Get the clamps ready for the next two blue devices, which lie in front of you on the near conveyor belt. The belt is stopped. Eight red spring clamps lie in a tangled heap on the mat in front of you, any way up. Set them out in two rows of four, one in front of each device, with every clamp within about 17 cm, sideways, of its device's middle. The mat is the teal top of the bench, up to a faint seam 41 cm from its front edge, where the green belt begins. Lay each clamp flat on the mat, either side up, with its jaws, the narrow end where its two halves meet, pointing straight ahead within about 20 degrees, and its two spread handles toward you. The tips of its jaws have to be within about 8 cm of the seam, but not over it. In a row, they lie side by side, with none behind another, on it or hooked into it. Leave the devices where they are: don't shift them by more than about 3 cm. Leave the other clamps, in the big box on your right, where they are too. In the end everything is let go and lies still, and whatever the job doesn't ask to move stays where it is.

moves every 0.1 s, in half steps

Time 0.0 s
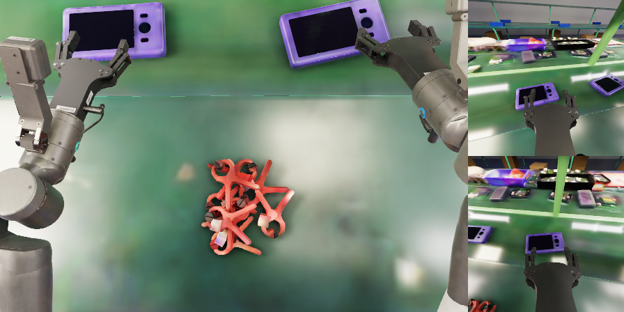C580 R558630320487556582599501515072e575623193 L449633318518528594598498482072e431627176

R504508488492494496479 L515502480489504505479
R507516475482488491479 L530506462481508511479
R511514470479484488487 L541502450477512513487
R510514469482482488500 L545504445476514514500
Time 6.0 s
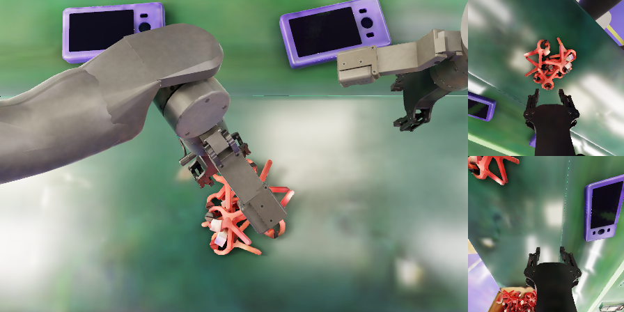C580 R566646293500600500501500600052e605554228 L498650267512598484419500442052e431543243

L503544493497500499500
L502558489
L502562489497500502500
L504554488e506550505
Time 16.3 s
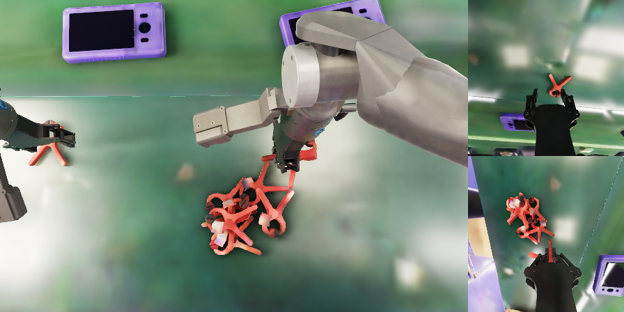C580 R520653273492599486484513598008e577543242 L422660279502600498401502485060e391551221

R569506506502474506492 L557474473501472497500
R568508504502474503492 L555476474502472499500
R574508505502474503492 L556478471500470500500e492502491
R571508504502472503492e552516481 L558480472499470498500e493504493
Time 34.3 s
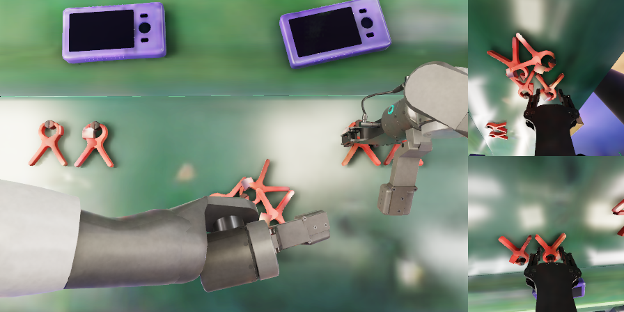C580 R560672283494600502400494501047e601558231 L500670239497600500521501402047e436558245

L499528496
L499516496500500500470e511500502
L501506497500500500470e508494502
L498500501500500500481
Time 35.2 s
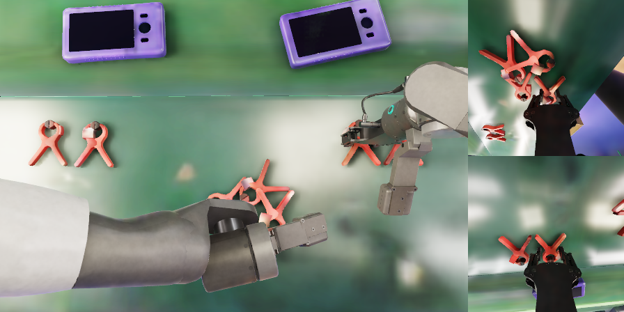C580 R560672283494600502400494501047e601558231 L500670238497600500521500402031e437557245

L490434517500508500490
L479416526500514500490e474418491
L475424534502522499490e472416488
L467440540502532499490
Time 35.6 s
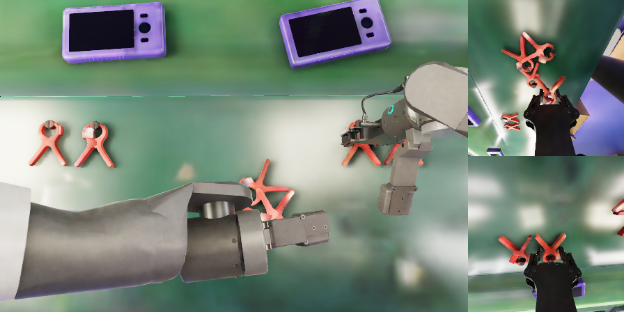C580 R560672283494600502400494501047e601558231 L496656243497600500507500400031e433545244

L476470521500518500490
L492490506e499480496
Le509486499
hold
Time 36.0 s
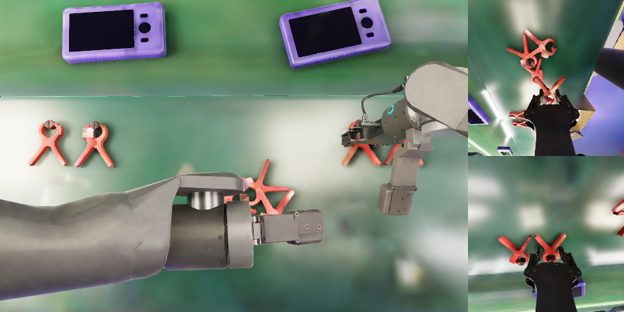C580 R560672283494600502400494501047e601558231 L494654245497600500503500400031e431540243

hold
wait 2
R499474498 L486500512500516500490
R499448498 L474500525499532498490
R477440494503488501500 L463500535500536500490
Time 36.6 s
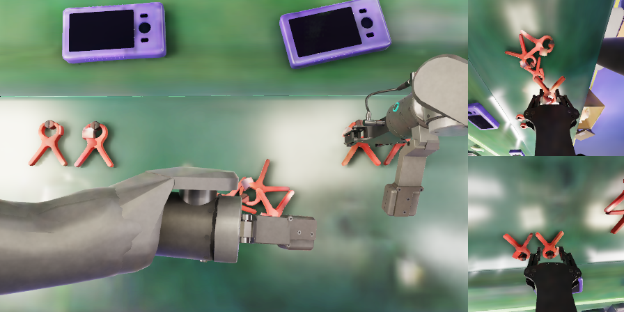C580 R559667282494600502400494499047e602555230 L491654247498600499487499401031e430538242

R454448483503478501500 L460500537501536502490e496464488
R465472485502484499500 L474498525501520502490
R463480485502478499500 L474498525500520500490
R451478478501466497500 L469500533501532497490
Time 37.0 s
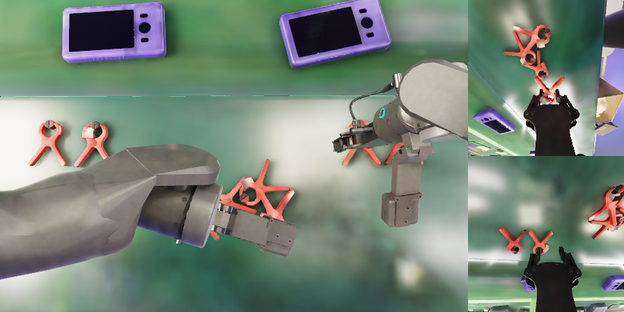C580 R551661279495600502402495483047e602552231 L486654252499600499466499406031e429533240

R436474474502462499500 L459500543503536501490e473496492
R434476475504462499500 L458500541501536502490e464510493
R435482472502462499500 L465504534499534498490
R432484472502462499500 L463506535499536498490
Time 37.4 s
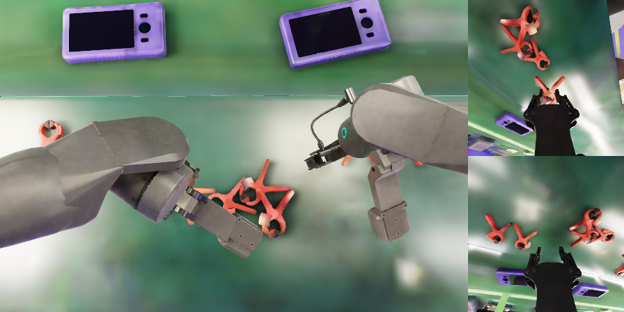C580 R538657273496600502410497457047e597549234 L479655259499600500440500420031e424533239

R433486473502462499500 L460504537500536500490e467514494
R435488472502462499500 L460504540500534500490e459526494
R435492472502462499500 L467510533499534498490
R434494471502462499500 L466510535499536498490
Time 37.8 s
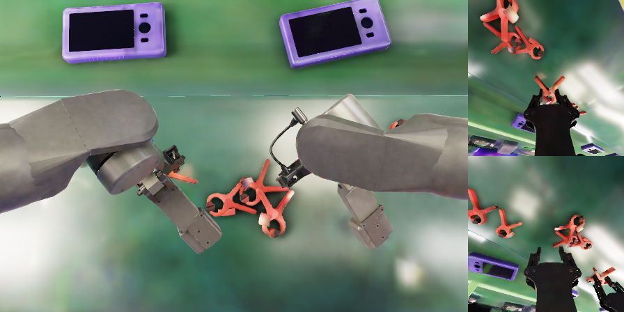C580 R525655268497600502425499434047e589549238 L471656267500600500420500440031e419535238

R434496471501462497500 L461510534500536500490e467530494
R435498469499462498500 L460510537500534500490e458540492
R439498472500462500500 L467512530498534497490
R444500475500464500500 L466510535501536497490
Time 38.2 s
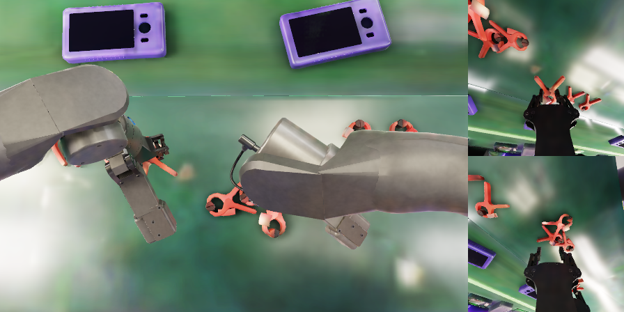C580 R513654262498600501446500416047e580549242 L464657274500600500407501464031e413540237

R454502479500464500500e449480514 L463514535502536499490e475536495
R459502482500462500500e446470510 L464520532500536500490e472548495
R475500493502462496500 L474530525499534498490
R479500490502464496500 L477536526501536497490
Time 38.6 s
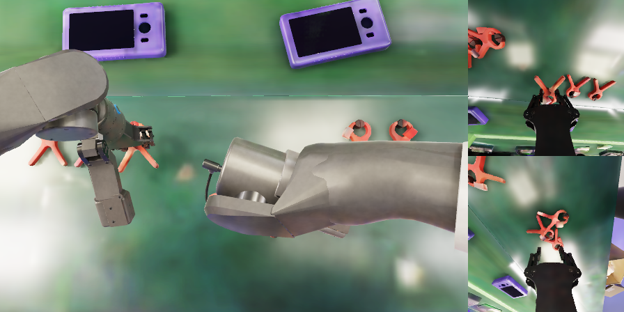C580 R505655259498600501471500404047e571546244 L457662281501600502400501492031e410547236

R483500493501468497500 L479540519499524498490e494544502
R485500493499472498500e461462500 L482538510498510501490e493548500
R492500498502478499500e462454497 L492534506
R502498506503488498500 L498520504499502498490
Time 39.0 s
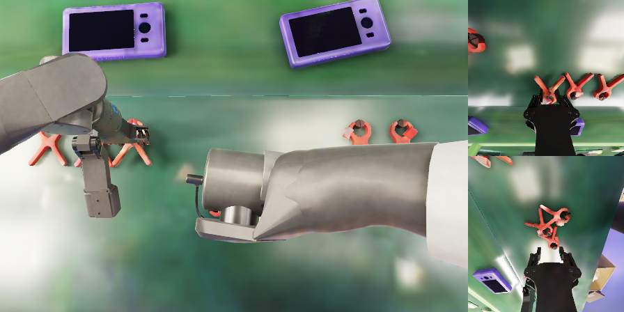C580 R502655257499600500488500401047e565541244 L454668283501600501400501500031e410554236

R500500500501482497500 L498516504
R493500497499474498500 L499516503
R494500499500478500500 L498516501e496522498
R494500499502474499500 L500510500500500500517e495520496
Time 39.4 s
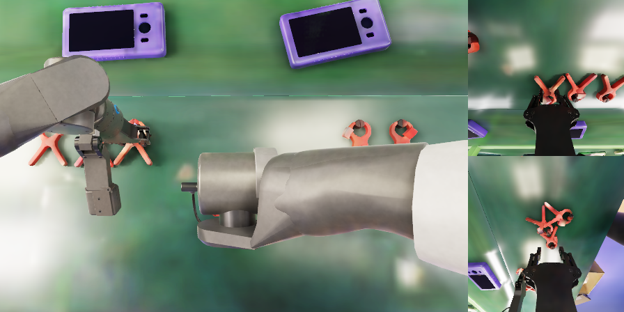C580 R500655257499600500505500400047e561539244 L453671284501600501400501501032e410556237

R492502496501466497500 L500504500500498500517
R491500494501464497500 L500500500500500500514
R493500497501468497500e494504502
R497500499500482500500e507512503
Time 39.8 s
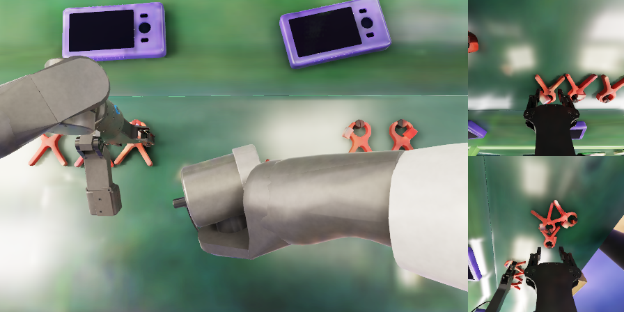C580 R498655256501600500528500404047e558537243 L453671284501600501400501501047e409557236

R495502496
hold
hold
hold
R500522500
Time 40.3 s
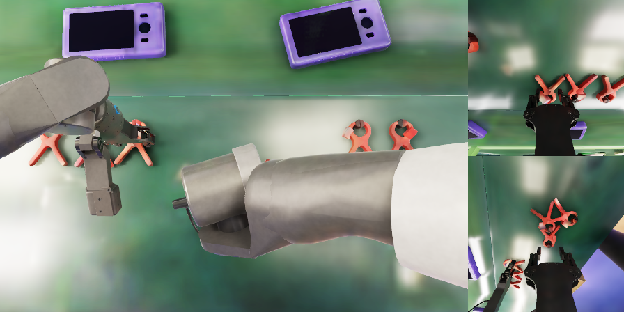C580 R498656256500600500529500404047e558539244 L453671284501600501400501501047e409557236

R498544501
R500558500499502498500
R500560500e507572510
R500554500e516572509
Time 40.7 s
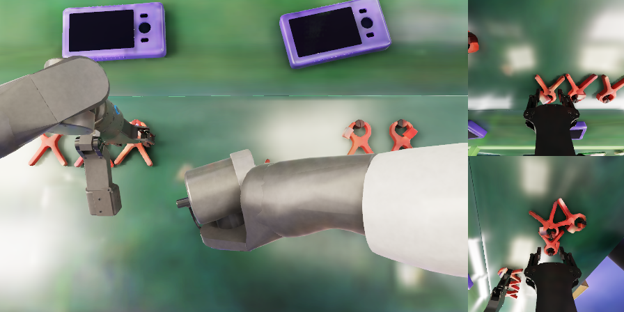C580 R498666256501600500528500404047e557548245 L453671284501600501400501501047e409557236

R497546492
R498532497
R500526500
R501514502498500501470e509524499
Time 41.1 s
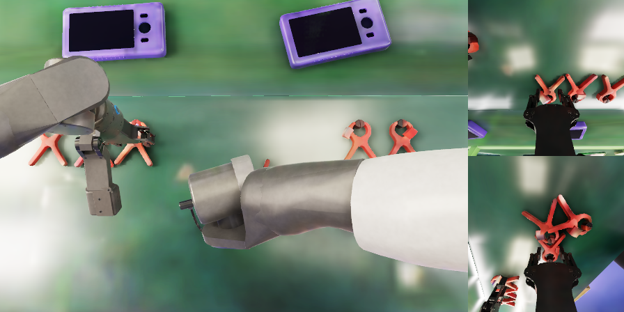C580 R497673256500600499528499404042e558555245 L453671284501600501400501501047e409557236

R501506502498500501470e510516500
R498500501500502500481
R500500500500500500487
R500500500500500500487
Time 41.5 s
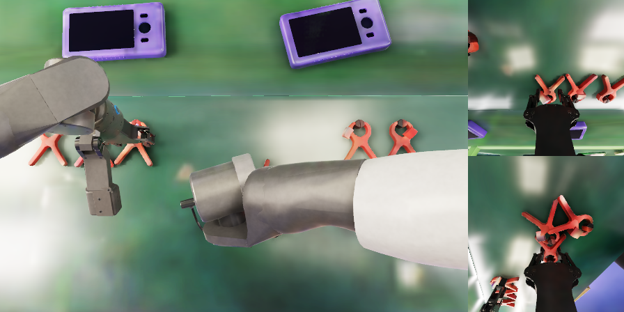C580 R498673256500600498528499404031e559556245 L453671284501600501400501501047e409557236

R500500500500500500487
R501480502
R501462502
R512432511500508500490
R524416517500514500490
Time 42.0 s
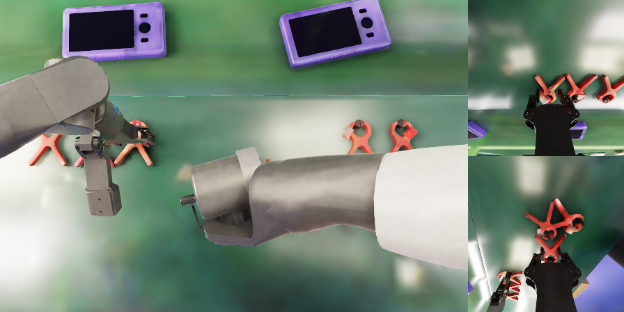C580 R500664257500600498524498403031e562551245 L453671284501600501400501501047e409557236

R534424528503524501490
R535442527503532501490
R520470515500520500490
R503488505
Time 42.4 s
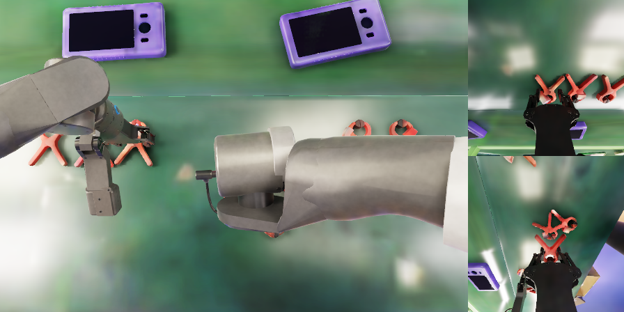C580 R505654261500600499508499400031e570547244 L453671284501600501400501501047e409557236

hold
hold
hold
R509498506500516500490
R521500512500532500490
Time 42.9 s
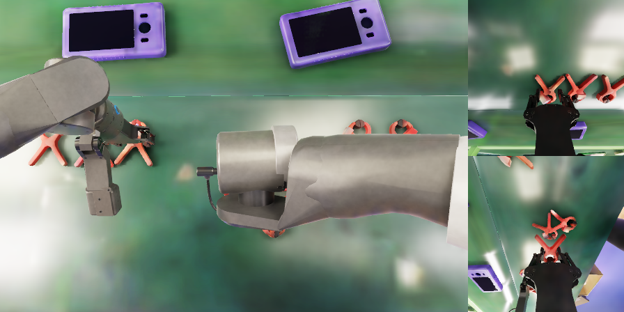C580 R506654262500600499501499400031e572547244 L453671284501600501400501501047e409557236

R530502518500540500490
R528502520500540500490e519502496
R528502520500540500490e512488496
R535498527502538496490
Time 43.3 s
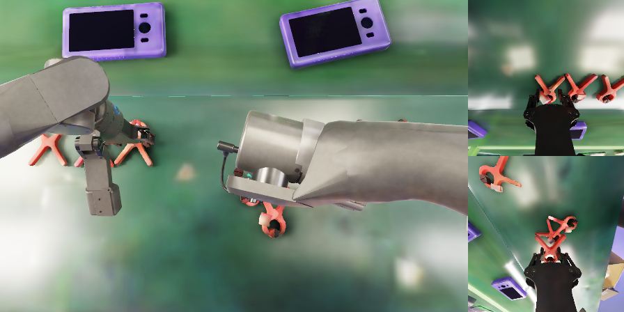C580 R512654265500600499472499404031e577550243 L453671284501600501400501501047e409557236

R538502523501538497490
R531504520500538500490
R534504521499540498490e501470497
R533504523499540498490e492456498
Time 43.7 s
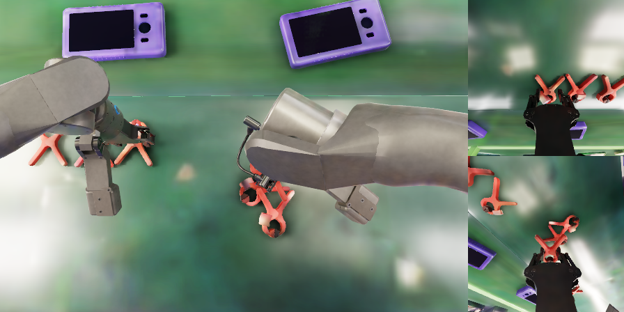C580 R518655268499600497445497416031e580549242 L453671284501600501400501501047e409557236

R542502532504538495490
R540506526502538496490
R538508523501540497490
R536508524501540497490e503486498
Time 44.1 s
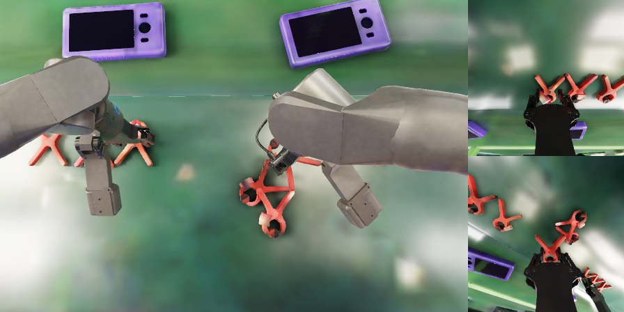C580 R524656273500600497423498436031e580546241 L453671284501600501400501501047e409557236

R536510524502538496490e503492498
R538510523502538496490
R535514519501540497490
R535516519501540497490
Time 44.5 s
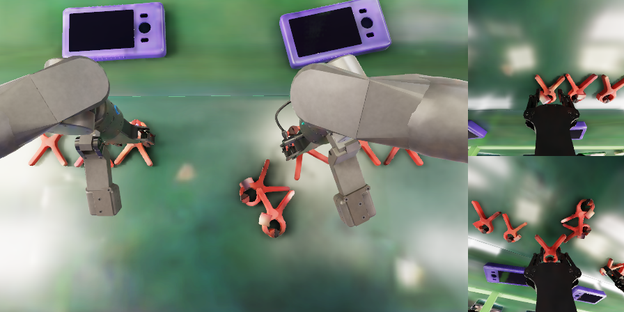C580 R530658278500600498408500460031e582545241 L453671284501600501400501501047e409557236

R532520519501538497490e519526496
R531524517499540498490e521534495
R522530511498540501490
R522532511502540499490
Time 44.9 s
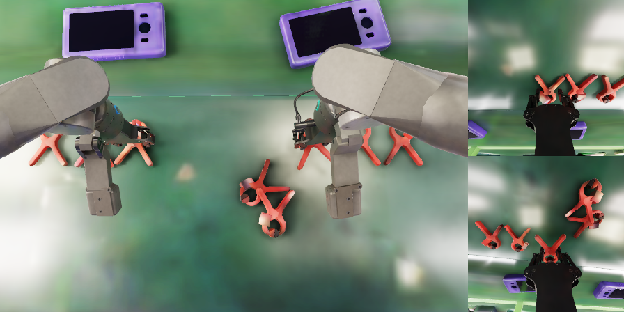C580 R535662281500600498401500488031e584550240 L453671284501600501400501501047e409557236

R520532508501526497490
R515530504499512498490
R509526503499508498490e504528499
R508522502499506498490e506526498
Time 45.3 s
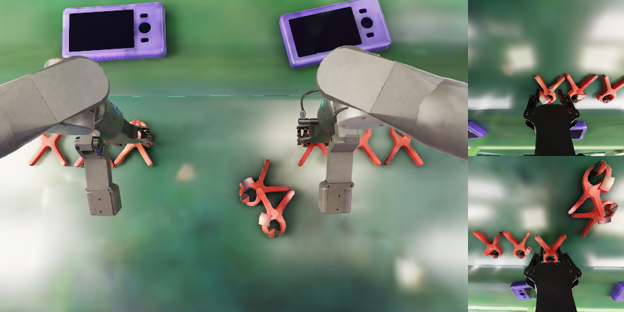C580 R538668282501600498400501499031e584555240 L453671284501600501400501501047e409557236

R507518503500506500490
R507516503
R506516501
R504516502
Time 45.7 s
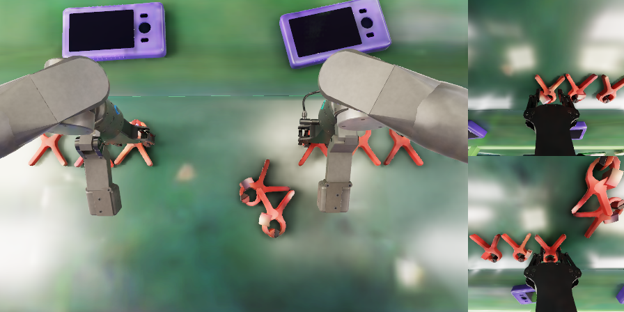C580 R539671283501600498400501501031e585557240 L453671284501600501400501501047e409557236

R504514502
R503508501
R503504498
hold
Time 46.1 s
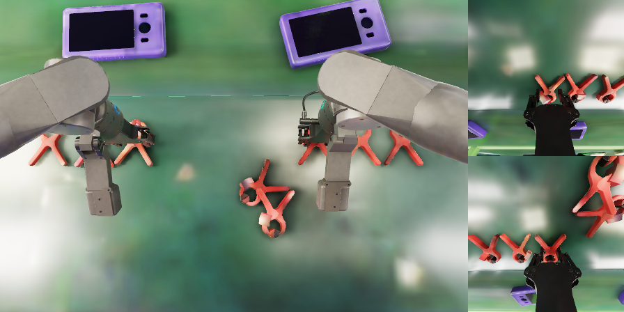C580 R539672283501600498400501501031e584558240 L453671284501600501400501501047e409557236

hold
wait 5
R499500498500498500517
R500500500500500500517
R500498500500500500514
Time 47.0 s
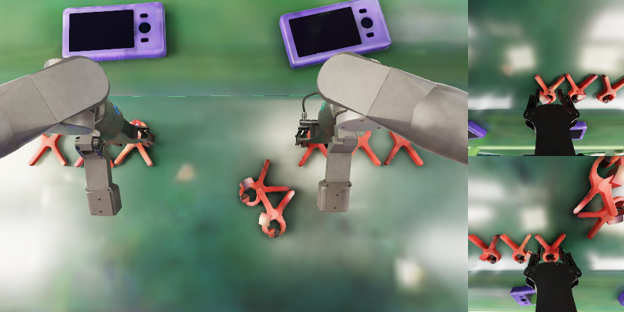C580 R539672283501600498400501500045e584558240 L453671284501600501400501501047e409557236

hold
R500474500
R500448500
R484422499500504500479
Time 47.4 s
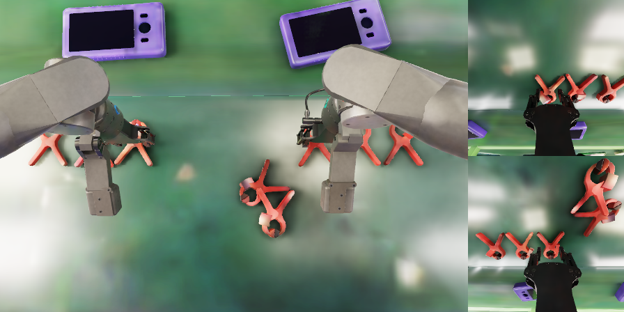C580 R539666282502600497400502501044e586555240 L453671284501600501400501501047e409557236

R469412490501506502479
R450436481501508502486e503474498
R445466473502510499500
R441488468500510500500
